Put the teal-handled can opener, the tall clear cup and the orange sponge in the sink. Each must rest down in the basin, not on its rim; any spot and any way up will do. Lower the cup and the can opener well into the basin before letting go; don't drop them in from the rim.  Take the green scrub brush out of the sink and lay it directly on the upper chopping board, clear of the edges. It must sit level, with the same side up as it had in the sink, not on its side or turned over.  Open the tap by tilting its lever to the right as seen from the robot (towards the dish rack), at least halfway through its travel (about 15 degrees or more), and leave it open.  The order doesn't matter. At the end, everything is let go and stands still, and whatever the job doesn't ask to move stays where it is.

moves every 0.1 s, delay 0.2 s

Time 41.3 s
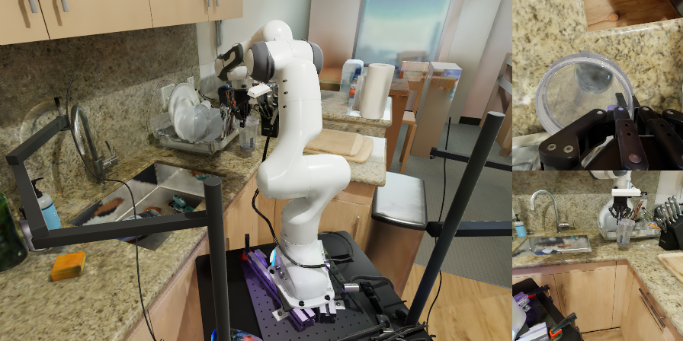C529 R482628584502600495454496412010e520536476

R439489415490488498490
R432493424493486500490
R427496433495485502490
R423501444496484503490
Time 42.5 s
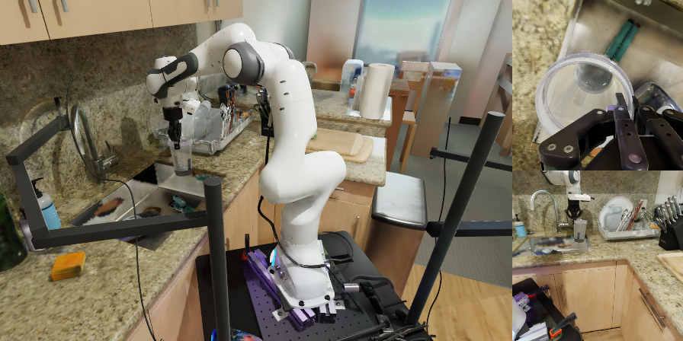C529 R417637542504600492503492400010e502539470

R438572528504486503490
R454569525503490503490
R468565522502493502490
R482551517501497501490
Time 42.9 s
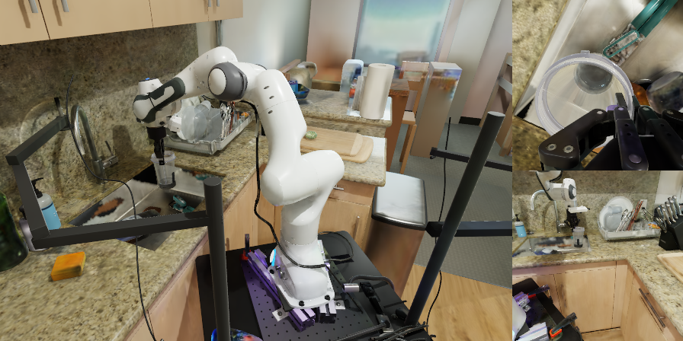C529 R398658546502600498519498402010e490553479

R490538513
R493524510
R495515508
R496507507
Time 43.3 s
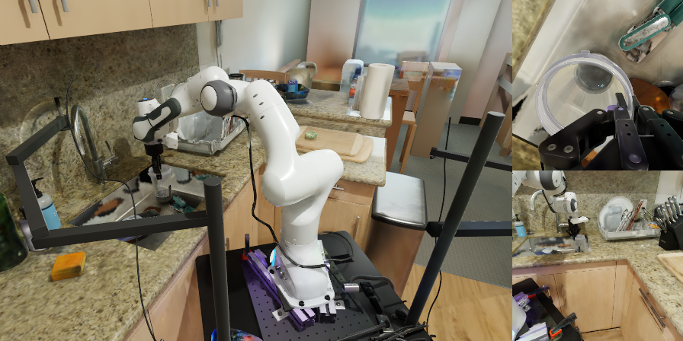C529 R393677549501600499523499403010e484566484

R498507506
R499506505
R499506505
R500506504
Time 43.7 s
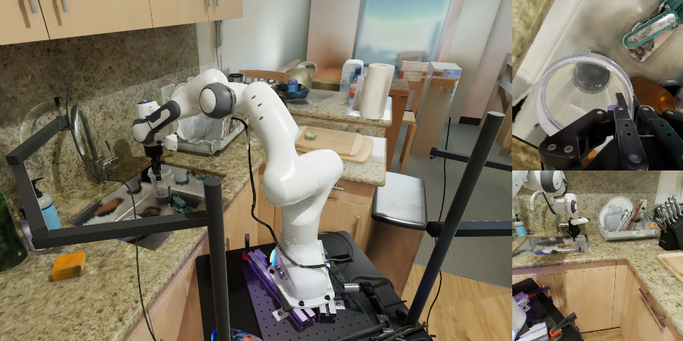C529 R392677550501600500523500403010e483567485

R500506504
R500506503
R500506502
R501505501
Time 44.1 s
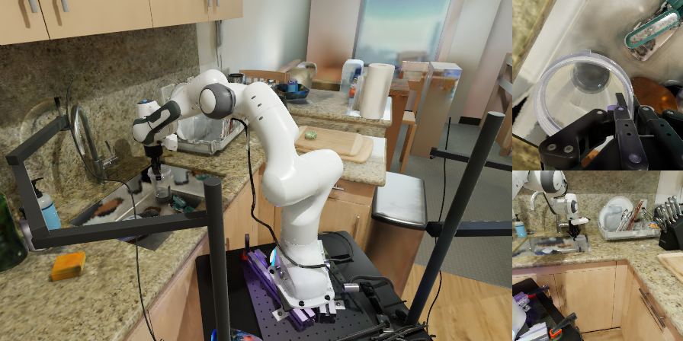C529 R392677550501600500523500403010e483568485

R502505500
R502505499
R502505499
R502505499
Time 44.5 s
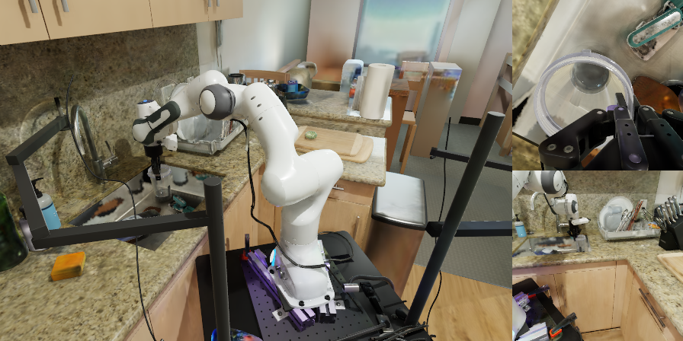C529 R391677551500600500523500403010e483569485

R502505499499500500530
R502504499499500500530
R502495499499500500529
R500482499500500500519
R498463499500500501510
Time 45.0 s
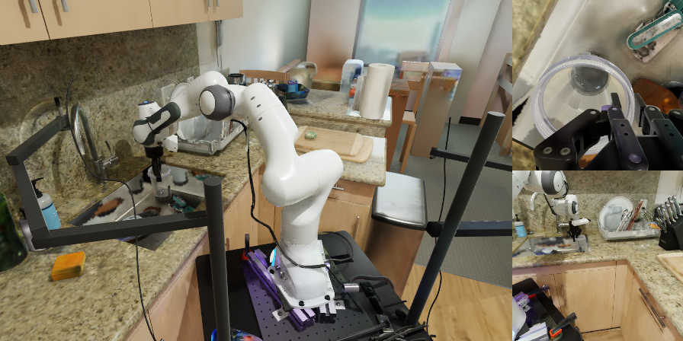C529 R393680551501600499523499403029e483569485

R499450498
R500449484
R501452470498500501500
R499455443496499503500
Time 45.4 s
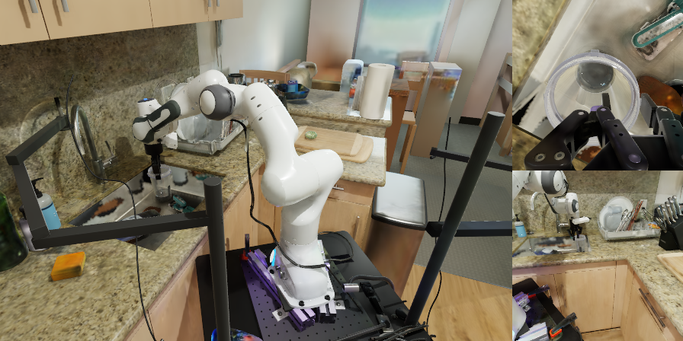C529 R391673553500600502524502403040e483567484

R500458421495500504500
R501458403495500505500
R503457393496501506500
R507460388497501506513
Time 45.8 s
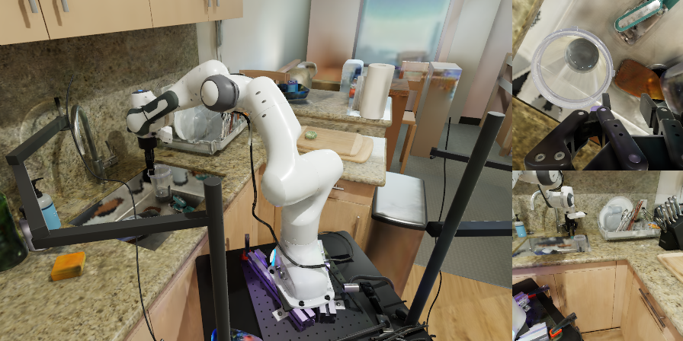C529 R386663539495600499526500404040e486557479

R510463387497501507513
R512469388497501507524
R514475389497501508514
R514481391498501508527
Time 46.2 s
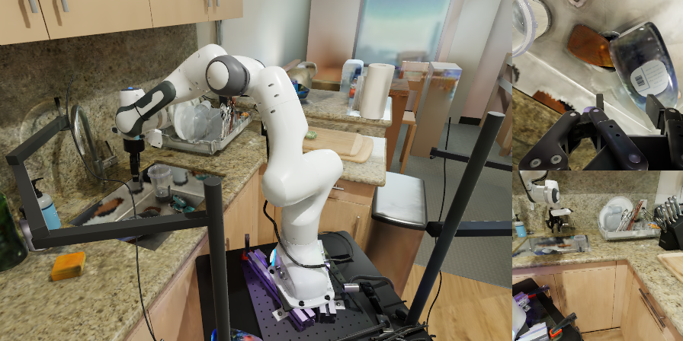C529 R381654508487599494529498404053e491544468

R514486393498502508518
R512488394498502507519
R511488395498502507510
R508490397499502508508
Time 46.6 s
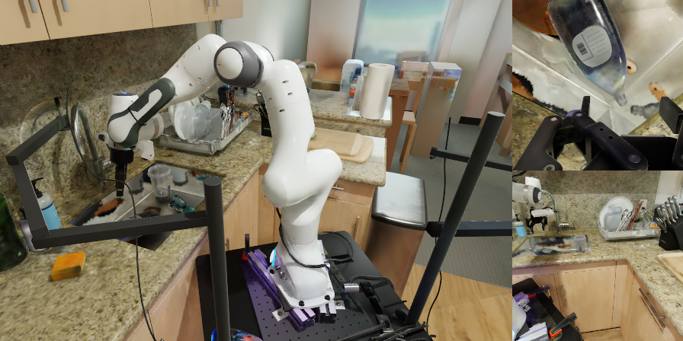C529 R379651476478597489531497405080e495535457

R506492399499502508500
R504499401500502508500
R501504403500503508500
R497514412500503507500
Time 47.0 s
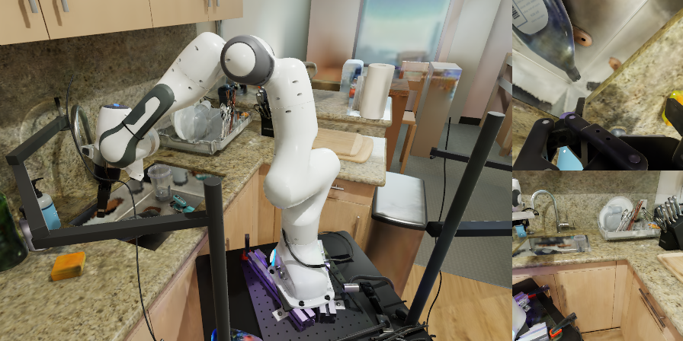C529 R376650444470594486533497406088e496531447

R493522420501503506500
R492525442501503504500
R491526460500502502500
R494517481
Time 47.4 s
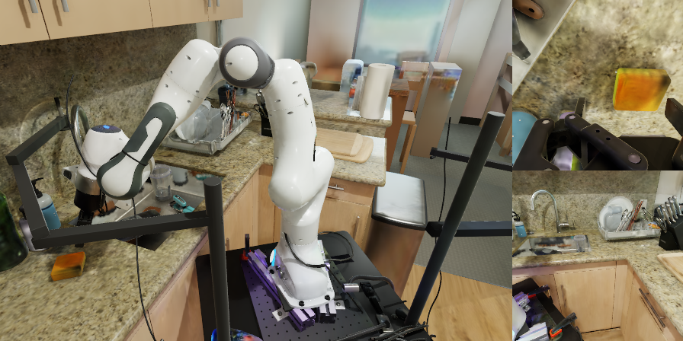C529 R374654420463592487533499406088e493532441

R495507495
R496499501
R499496502
R501495499
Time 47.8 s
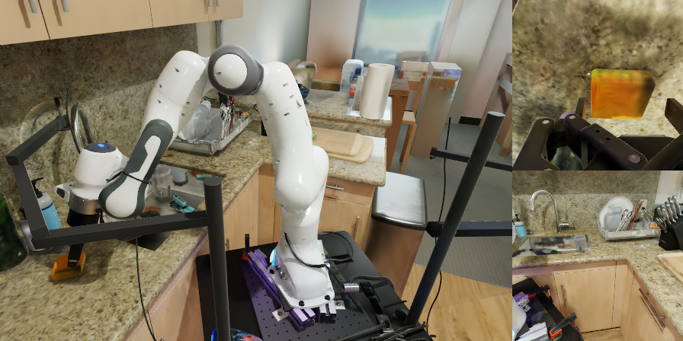C529 R372661413463592486533499406088e487536439

R503497498
R504497498
R504497500
R503498501
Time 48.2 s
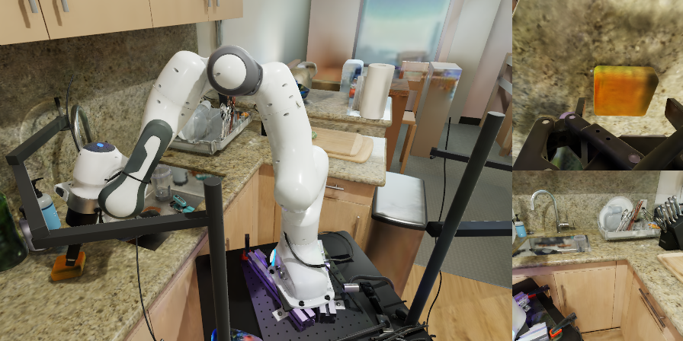C529 R371660412462592487531499405088e487536439

R504498501
R504499501
R504500501
R504500501
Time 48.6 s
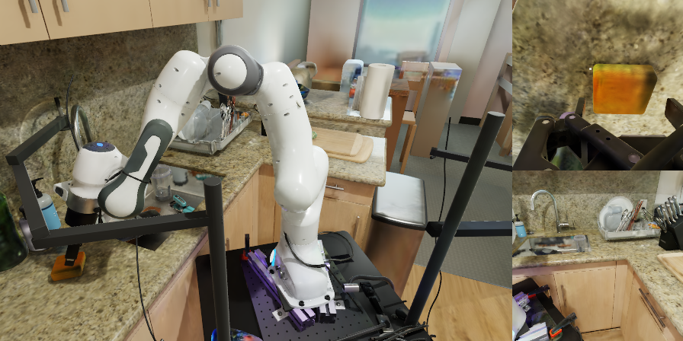C529 R371660412462591487531499405088e487535439

R503501501
R502501501
hold
hold
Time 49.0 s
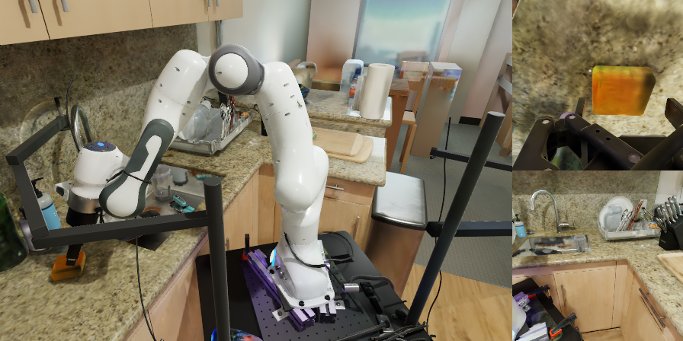C529 R372660413462592487531500405088e487535439

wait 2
R495507498
R490515497
R487522496
R483528493
R481528493
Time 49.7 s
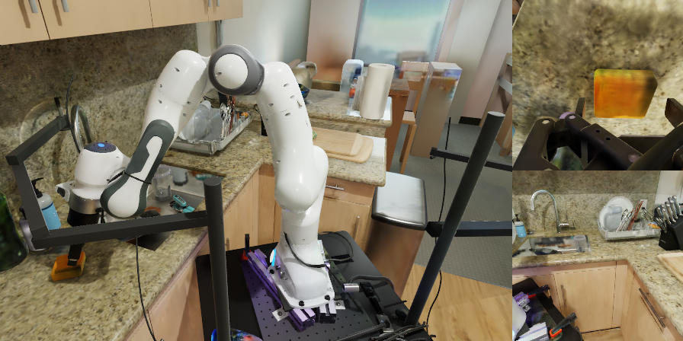C529 R373661413463592488531501405088e486536439

R480526493
R482519495
R484513496
R486509496
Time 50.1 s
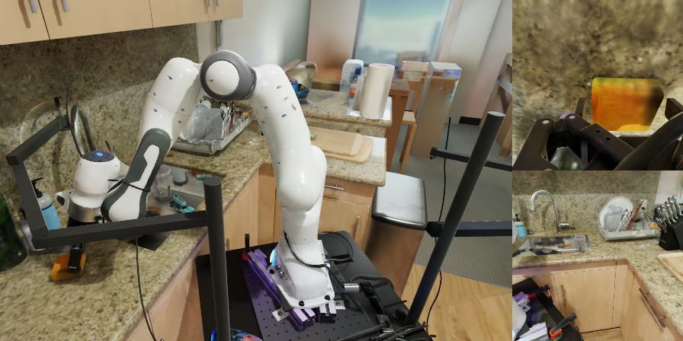C529 R371667412463592488531500405088e483538438

R488506497
R489506496
R491505497
R494505498499500501460
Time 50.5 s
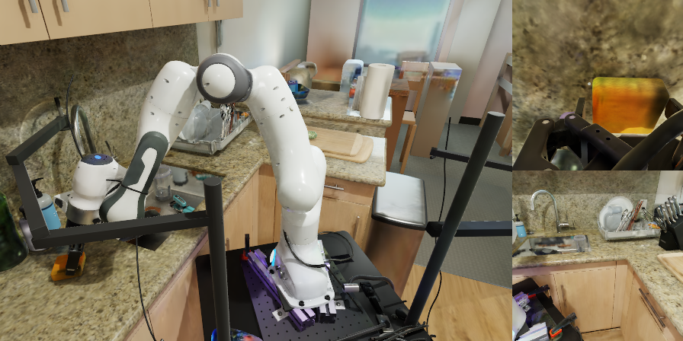C529 R369668412463592488531500405088e480540438

R496503499500500501460
R499501500500500501460
R500500500500500500460
R502499500500500500460
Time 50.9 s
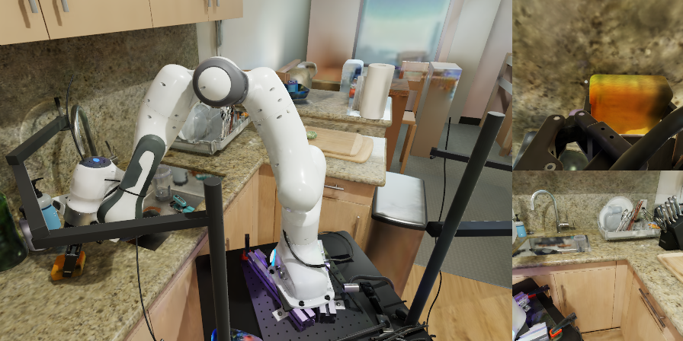C529 R367670411462591487531500405066e479542438

R502499500500500500460
R502499500500500500460
hold
R505491501
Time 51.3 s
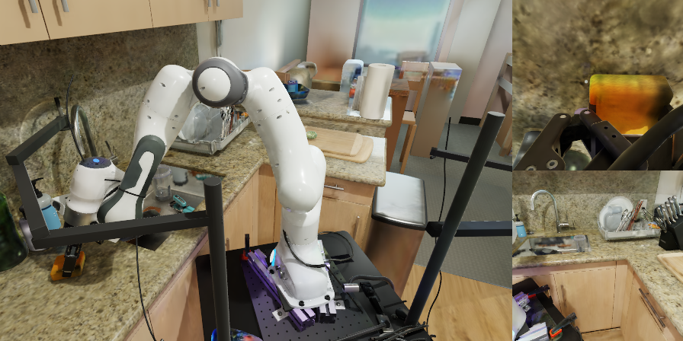C529 R367670411461591487531500405067e479542439

R508483502
R511476503
R515471504
R517477505
R518485504
R517492503500500497490
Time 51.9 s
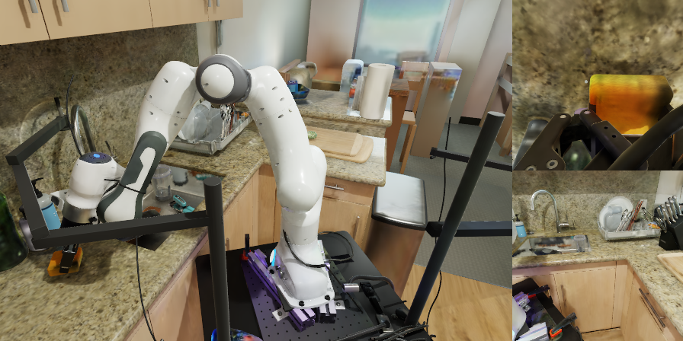C529 R366664411459590487531500405067e481540439

R515496501500500496490
R513497501500500497490
R512496501500500497490
R510496501
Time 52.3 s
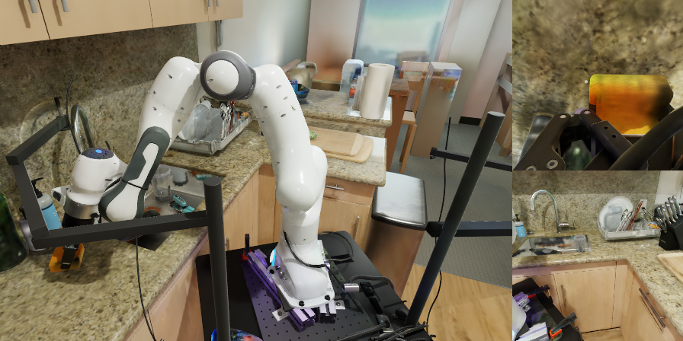C529 R368663412460591487530500405067e483538439

R508496502
R504498502
R502499501
hold
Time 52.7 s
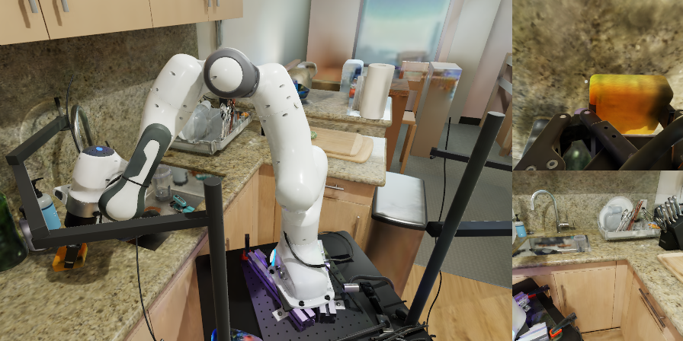C529 R371662412462591487530499405067e485537439

R498501499
R498501499
R498501499
R498501499
R498501499
R498501499
R498501499
R498501499
R498501499
R498501499
R498501499
R498501499
R498501499
R498501499
R502498506499500499490
R507494514498500498490
R518487531497500496490
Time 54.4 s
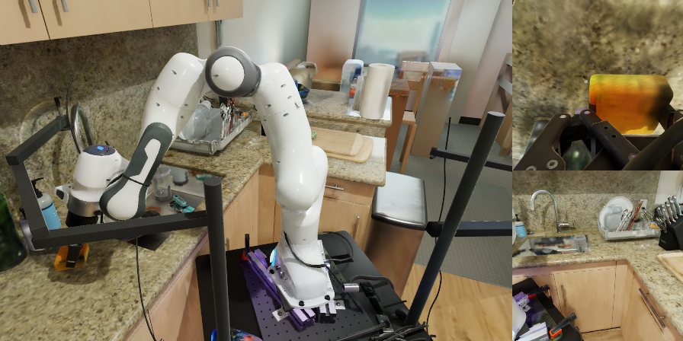C529 R371662412462592487530499405067e486536440

R530482547497500493490
R543480564498501491490
R553479575499503489490
R558487580501505488490
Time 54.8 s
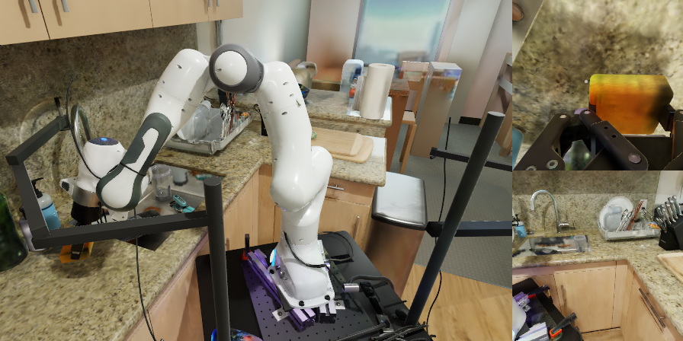C529 R373659420465592483530493405067e489535444

R559496580503507487490
R556514575505509486490
R553529569507511485490
R545549558509511484490
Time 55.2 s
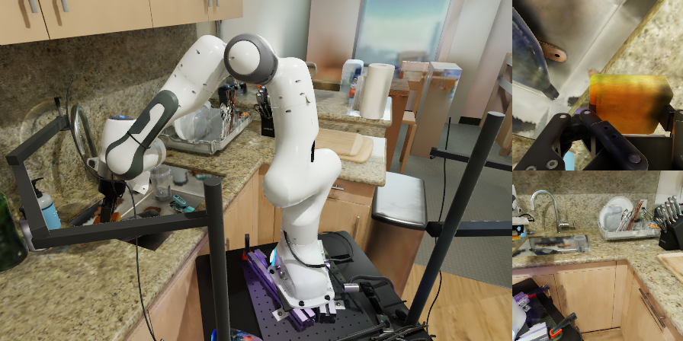C529 R388657447477596484521489403067e498531449

R538564548510511483490
R526579529509510484490
R516588517508509485490
R505585509506506490490
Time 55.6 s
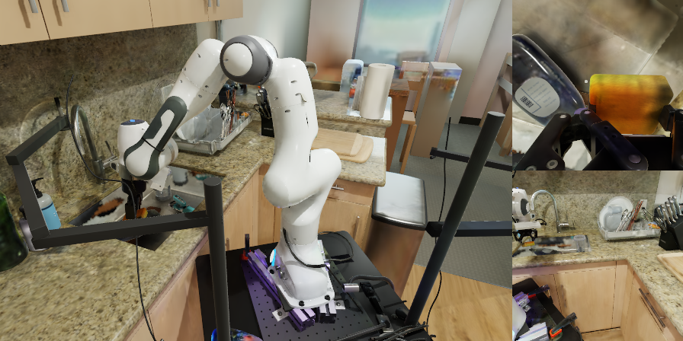C529 R399670463489599493512494401067e496533453

R497580506504504494490
R493562506503503498490
R492547508503502500490
R493531509503502501490
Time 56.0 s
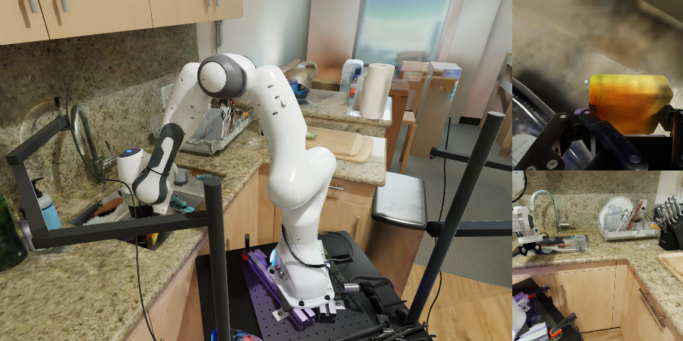C529 R404697464501600497506497400067e482545458

R494521509503501501490
R495512508503501501490
R496506507503501501490
R496502506503501501490
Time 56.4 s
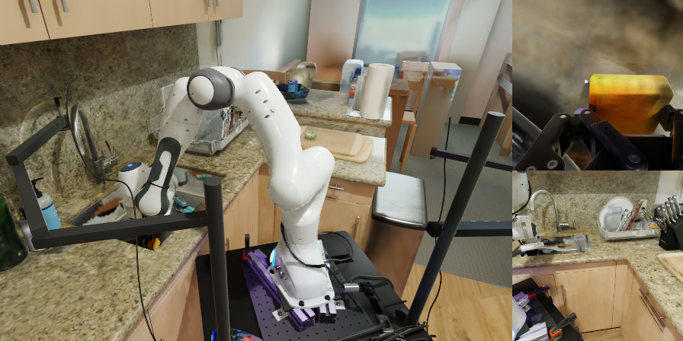C529 R403705464502600497505497400067e477552461

R497501506503501501490
R498500506503501501490
R499501505
R500501503
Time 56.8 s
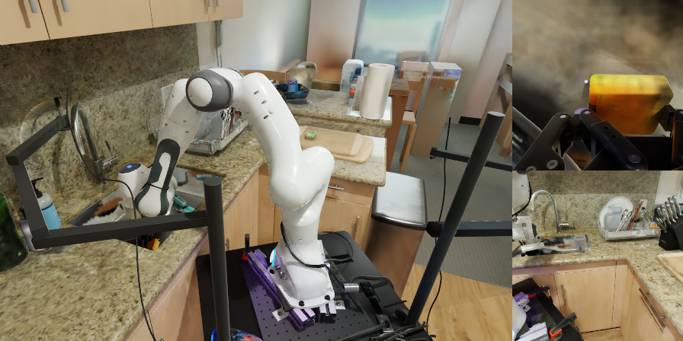C529 R402706465501600498505498400067e476552461

hold
hold
hold
hold
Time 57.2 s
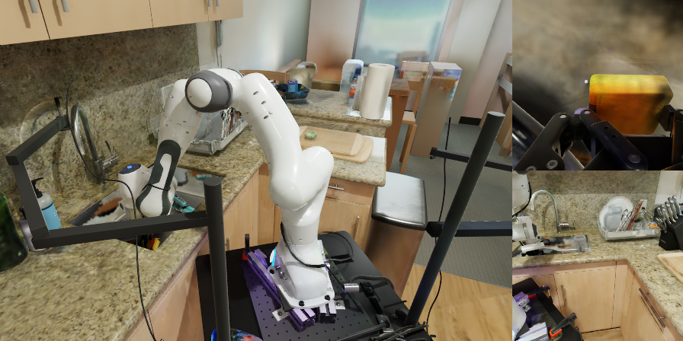C529 R402706466501600500504500400067e476553460

R501500500500500500522
R501499500500500500522
R500489500500500500522
R500480500500500500515
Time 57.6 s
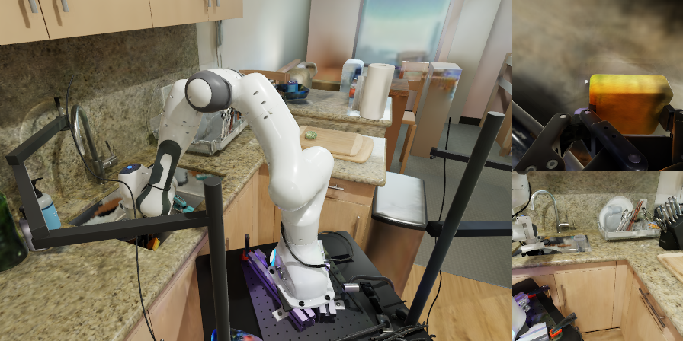C529 R402706466501600500504500400074e476552460

R499467503500500502505
R498455506
R495439517500501506500
R494427527499501509500
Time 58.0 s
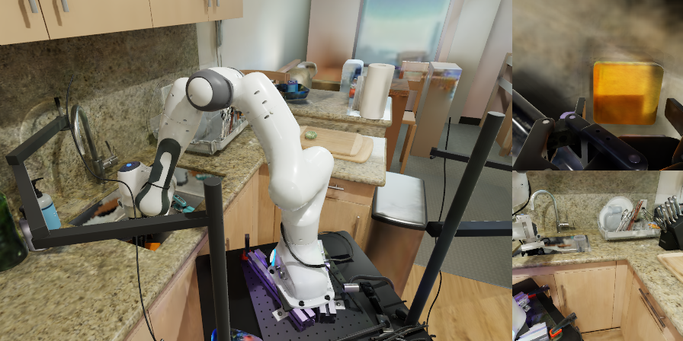C529 R399701468498600501504501400088e478550460

R491419539499502512500
R488416547500502514500
R483421553500502517468
R478427555500502519468
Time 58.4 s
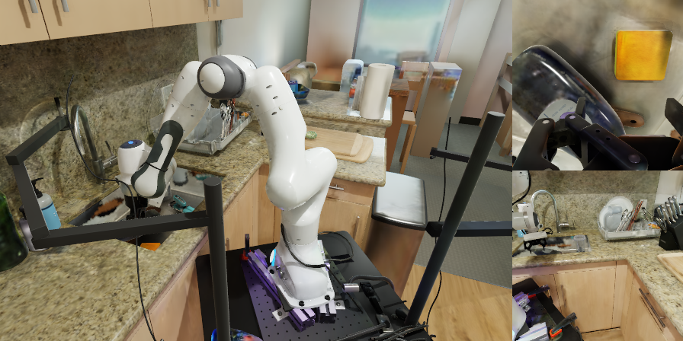C529 R391681479485599502500502400088e487542460

R473434557500502521460
R469437560501502522460
R463442563501502523460
R458445565500501523460
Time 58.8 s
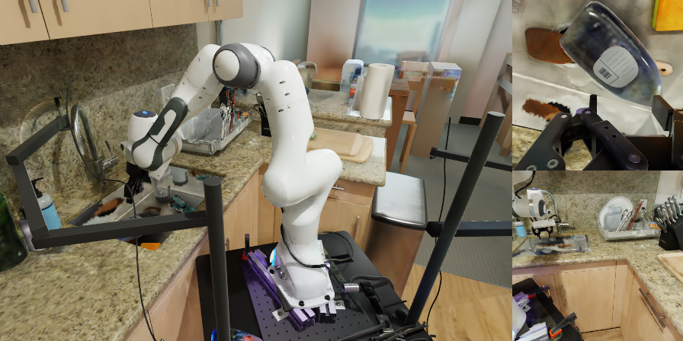C529 R382660498464593505495503400055e496537463

R452451566499500523460
R445457569498499523464
R440463572498499523474
R436466575498499523484
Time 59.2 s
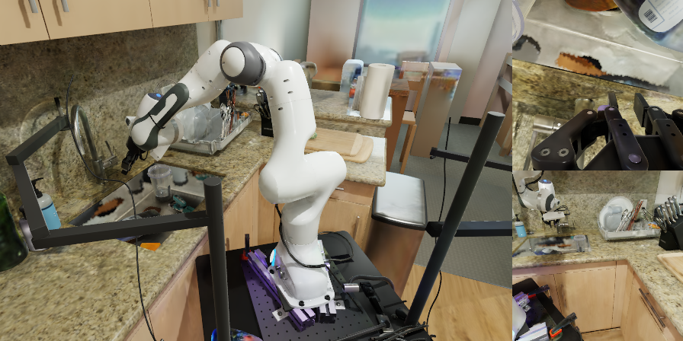C529 R371643518445583508492504400016e499541471

R438471569497499521493
R441475563497499520500
R452486547497499516500
R462494532497498512500
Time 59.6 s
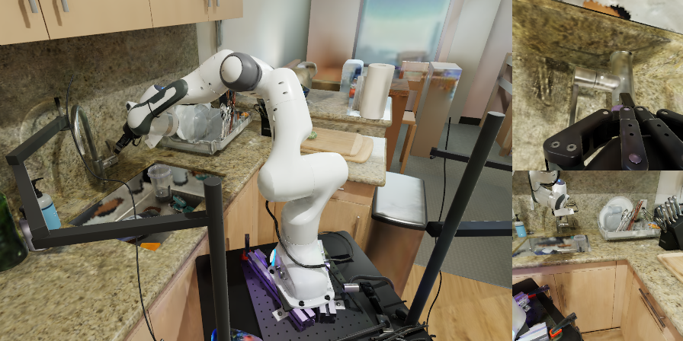C529 R356634538431572509490503401000e497552483

R475498518498498507500
R483496509498498505500
R489493503499498503500
R493491501499498502500
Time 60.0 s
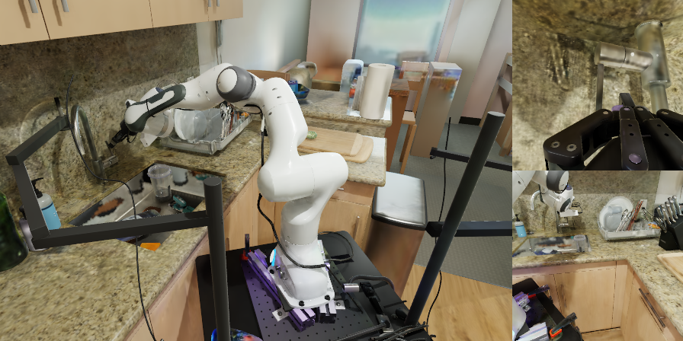C529 R348635546425566508489500401000e493562489

R495492501499498502500
R496493501
R498495501
R499498500
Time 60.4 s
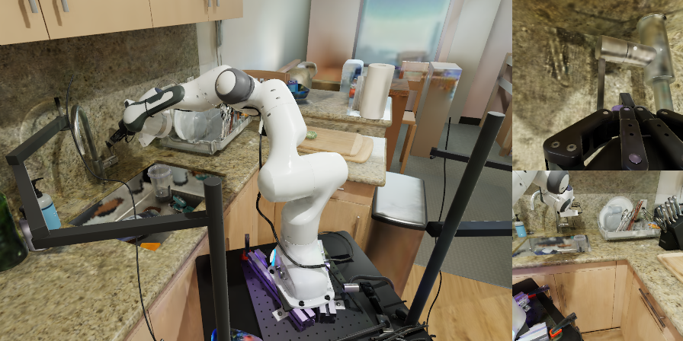C529 R346634546424565508490500401000e492564489

hold
hold
R502501500
hold
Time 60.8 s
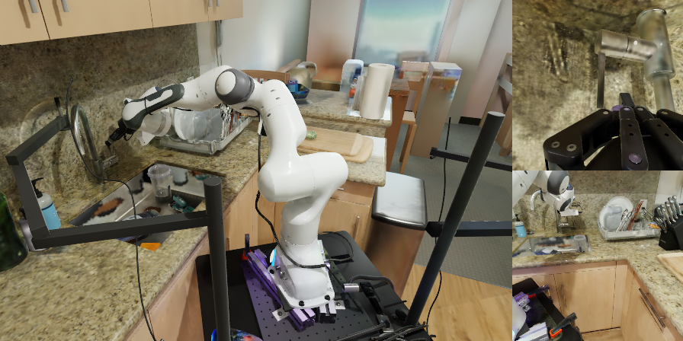C529 R345633546424564507491499400000e492564490

hold
hold
hold
hold
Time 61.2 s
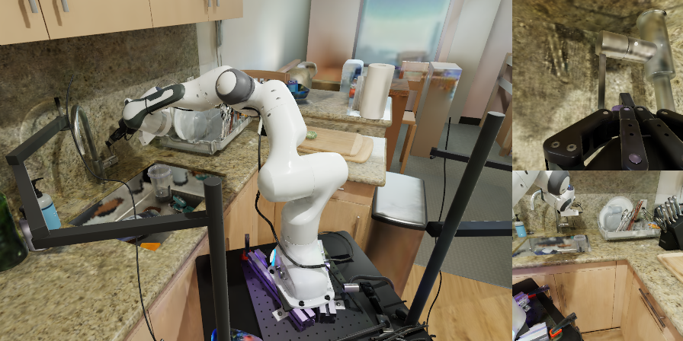C529 R346633546424564506491499400000e492565490

R494506500
R488512502
R479519505
R471525508
R475522514
R481518518
R491510521503500499500
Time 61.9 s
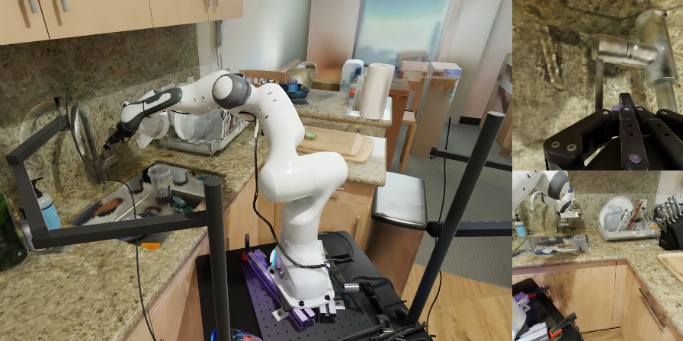C529 R341639546424564504492497400000e489570491

R498504523503500499500
R502501523503500499500
R503500522503501499500
R504500521503501499500
